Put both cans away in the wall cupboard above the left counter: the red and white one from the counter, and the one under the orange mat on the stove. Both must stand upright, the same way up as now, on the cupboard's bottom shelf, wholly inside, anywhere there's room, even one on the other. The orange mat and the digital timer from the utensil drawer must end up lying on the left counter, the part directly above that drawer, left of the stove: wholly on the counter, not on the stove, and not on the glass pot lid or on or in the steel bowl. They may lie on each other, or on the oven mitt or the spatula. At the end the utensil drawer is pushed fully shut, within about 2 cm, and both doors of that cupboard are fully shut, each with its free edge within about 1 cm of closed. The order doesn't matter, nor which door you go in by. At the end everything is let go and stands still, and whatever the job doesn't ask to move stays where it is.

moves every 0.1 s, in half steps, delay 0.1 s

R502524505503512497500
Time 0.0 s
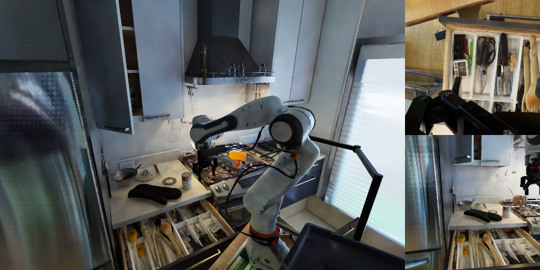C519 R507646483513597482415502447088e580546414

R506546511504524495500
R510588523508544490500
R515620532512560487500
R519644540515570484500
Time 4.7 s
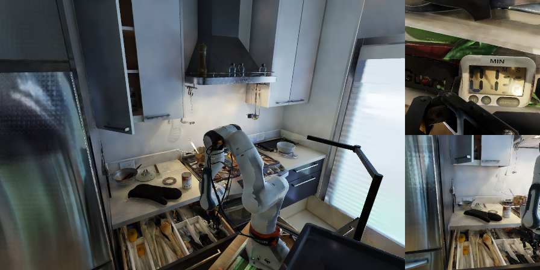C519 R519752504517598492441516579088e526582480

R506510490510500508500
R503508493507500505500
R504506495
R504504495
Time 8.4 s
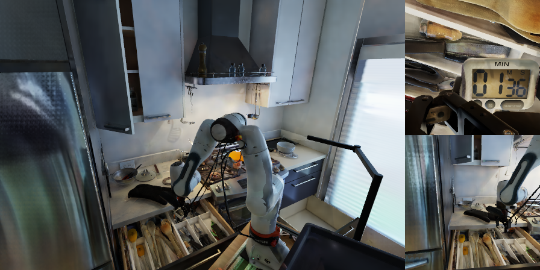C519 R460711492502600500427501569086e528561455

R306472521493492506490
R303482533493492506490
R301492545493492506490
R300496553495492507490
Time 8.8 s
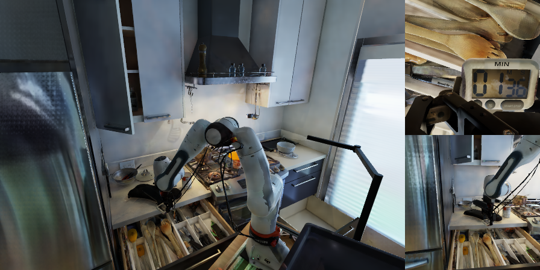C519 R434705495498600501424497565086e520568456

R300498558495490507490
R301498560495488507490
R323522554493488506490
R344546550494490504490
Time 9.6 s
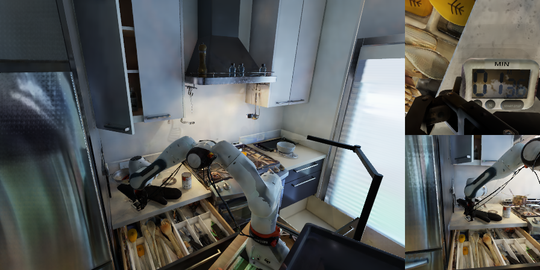C519 R395715507493600501422494562086e501599463

R477520508496494500490
R484500507496494500490
R489494506496494500490
R492494503496494500490
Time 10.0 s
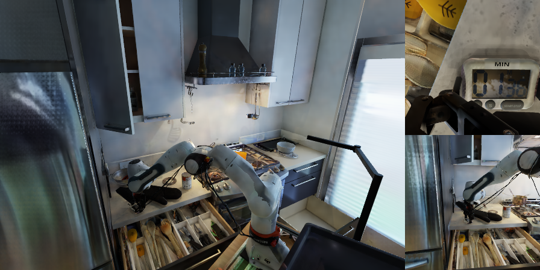C519 R393718507492600501422493562086e499605463

R494494504496496499490
R495494502494496498490
R495494502496496500490
R496496500
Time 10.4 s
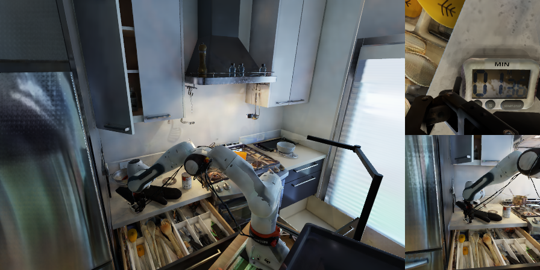C519 R393717508493600501421494560086e499605464

hold
hold
hold
hold
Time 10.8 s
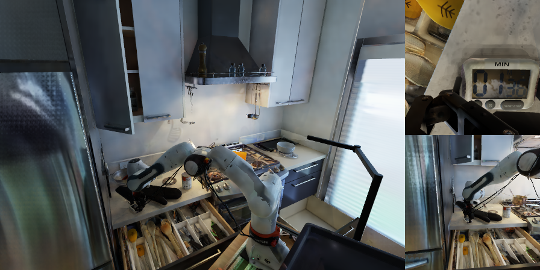C519 R392717508492600499420494560086e499606464

hold
hold
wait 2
R501500498498500499514
hold
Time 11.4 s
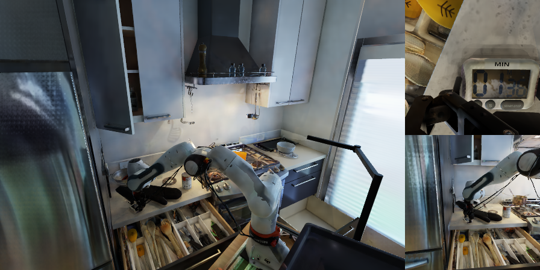C519 R392717508492600499420494560086e499606464

hold
hold
hold
hold
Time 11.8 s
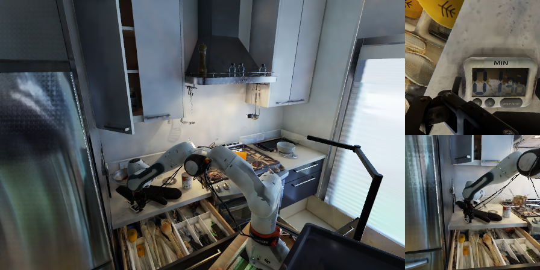C519 R392717508493600499420495560088e499606464

hold
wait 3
R500472500
R500444500
R519426473503494499500
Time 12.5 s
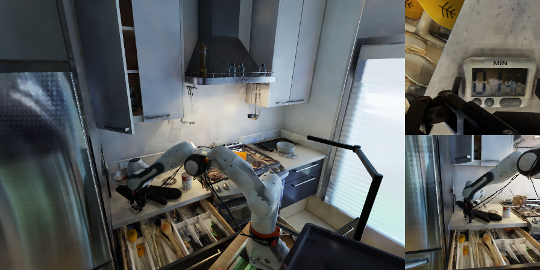C519 R392715508492600499420495560088e499604464

R543416446503488499500
R583438400503476497479
R616462368504468495479
R641484348507464494469
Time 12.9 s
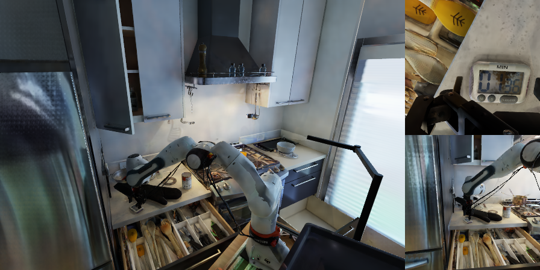C519 R395707498492600497415495553075e503594461

R656496343509462495479
R664498344510460496475
R664494348512460498484
R663490352513460499474
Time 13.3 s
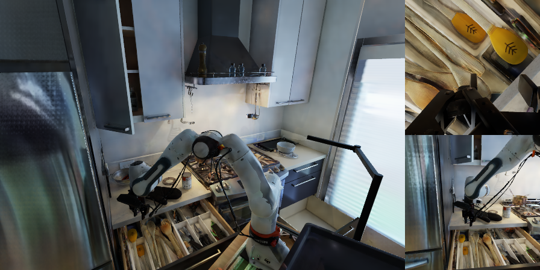C519 R411709474496600496406498535047e509578453

R661486356513460501481
R657486356513458501477
R654486357510458502486
R651492360510456502478
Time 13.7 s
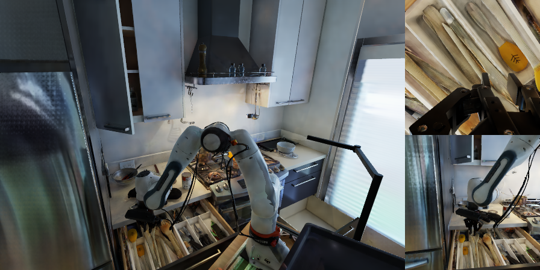C519 R430711450499600498401499516018e516566445

R650498364507454503487
R645508369506450502487
R644518372506446502492
R641528375504442501495
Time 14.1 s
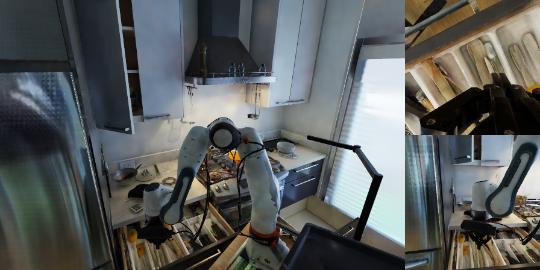C519 R449714428502600499400502492001e521561437

R640536377499440502500
R626550389497442501500
R612562403497446501500
R577586438497462503500
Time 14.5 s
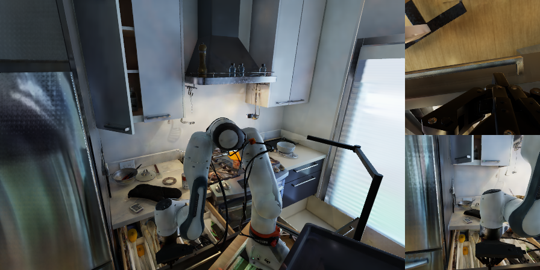C519 R468722409504600499407504463000e520561431

R547610469499476504500
R520612497499490504500
R504608512
R487574523
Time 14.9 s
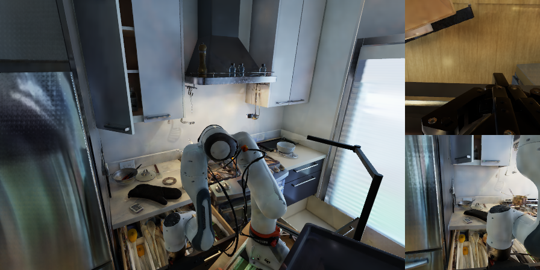C519 R474736407505600499412504453000e511569426

R478542528
R477516530
R480500529498500506500
R484494528498498506500
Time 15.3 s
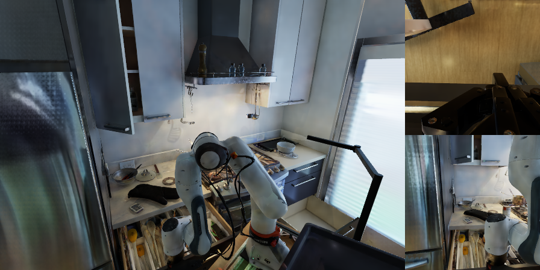C519 R470742411505600499411504455000e505575427

R489494528499496504500
R483494543
R475494557
R462494579501500507500
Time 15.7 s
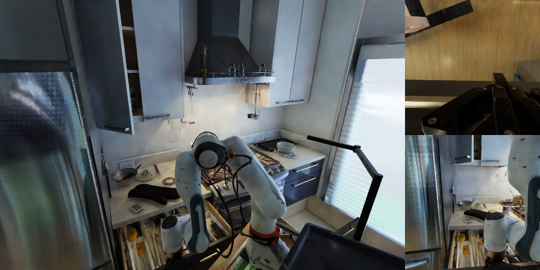C519 R469742414505600498411503454000e505575430

R452494599505504509500
R439494624510508513500
R430494642513510516500
R424494653516510519500
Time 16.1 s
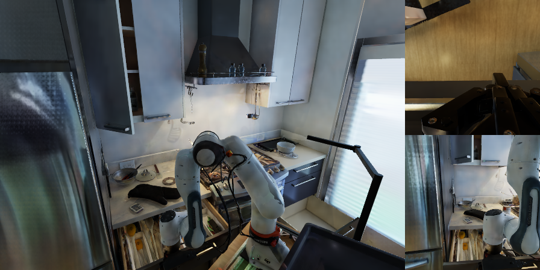C519 R462742426502600500409502458000e505577434

R421494658515510521500
R424494657517510522500
R425494653515510521500
R427494645515510521500
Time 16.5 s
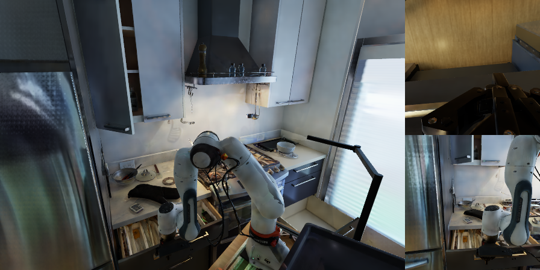C519 R451742448494599508407497464000e503579437

R427496639515510521500
R427496634515510521500
R427496634515510521500
R424496635514512523500
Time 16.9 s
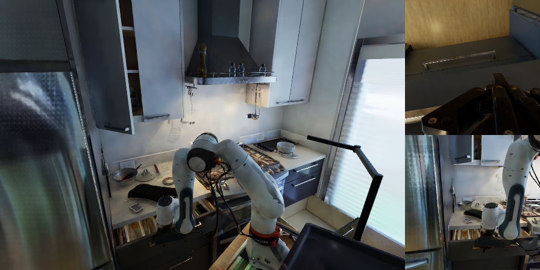C519 R441742467487598516405492469000e500584440

R423496637514512523500
R430496627511510520500
R436496617510508517500
R446496601507504514500
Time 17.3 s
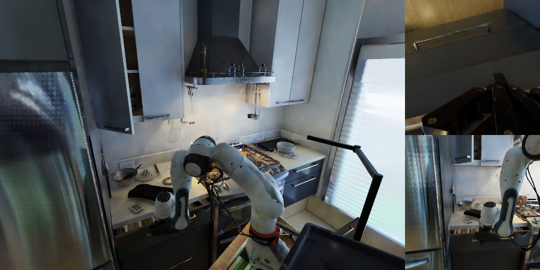C519 R432742484481595523404487475000e498590443

R452496588504502510500
R461496571503500508500
R466496558
R475496542
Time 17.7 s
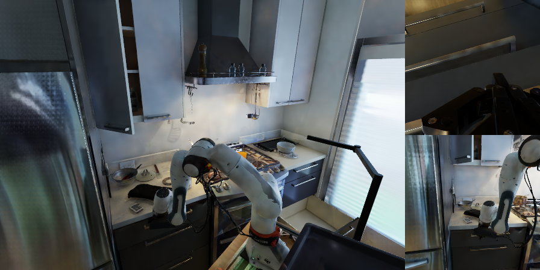C519 R426742496478594525404484476000e497594449

R479496530
R487496516
R491496507
R495496502
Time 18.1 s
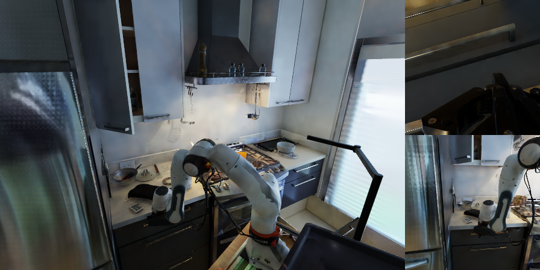C519 R424742500477594525404483476000e498595452

R496494500
R497494501
R497494501
R497494501
R497494501
R497494501
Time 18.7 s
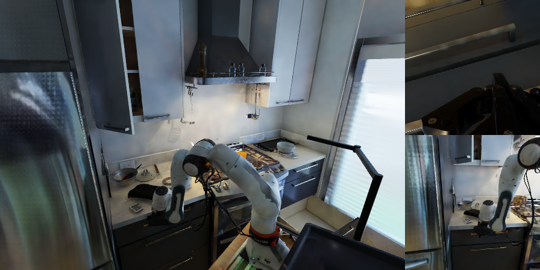C519 R424742500477594525404484476000e498595452

R497494501
R497494501
R497494501
R497494501
R507476481
R518458462
R528426442
R542402428499502502500
R536368441500510504500
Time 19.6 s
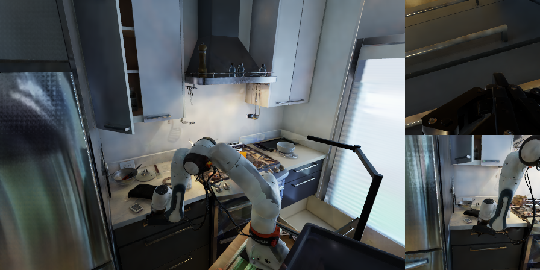C519 R422737497475593525405482474000e499591450

R530342458498518510500
R522322478497524512500
R518316492497526514500
R518316499497528514500
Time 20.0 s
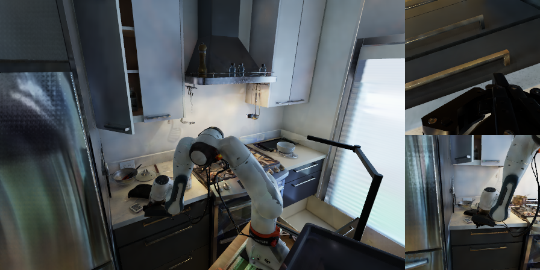C519 R419710494468590528406473478000e509574443

R516320498495528513500
R514324493495528513500
R511328489495528513500
R509330489493528517500
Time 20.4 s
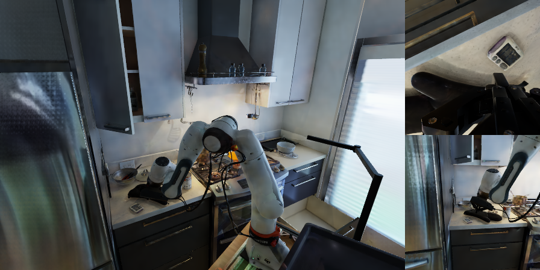C519 R415680498461586532408464487000e523560440

R507332488493528519500
R507334488492528520500
R506336491492528520500
R503334493493528523500
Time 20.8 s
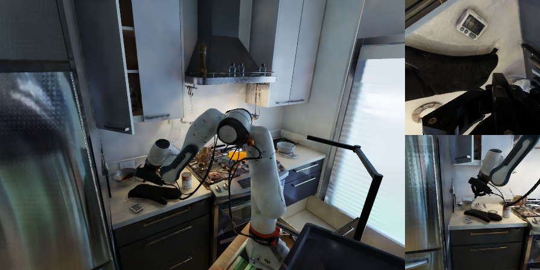C519 R412652500454581536413452498000e537552438

R498332495495528524500
R497332497496528526500
R495334496495528528500
R493336495494528530500
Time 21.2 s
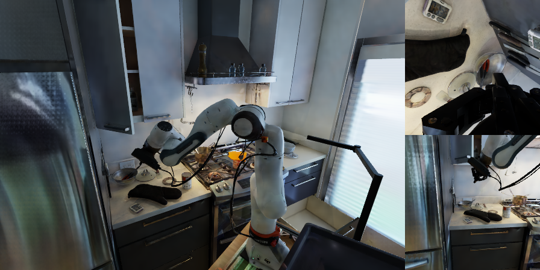C519 R410622501446574541422438508000e549548437

R491338494494530532500
R489338491494530532500
R486338492494530532500
R482338497495528533500
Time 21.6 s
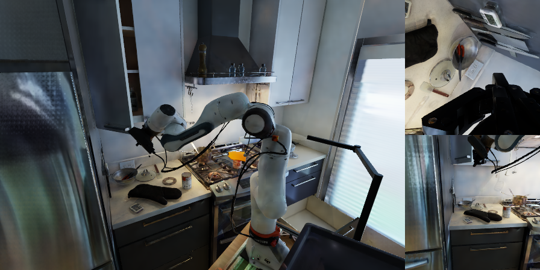C519 R408594502438563546436425517000e557546436

R479340504495528533500
R455378521496526526500
R432414535494522519500
R404464550496516511500
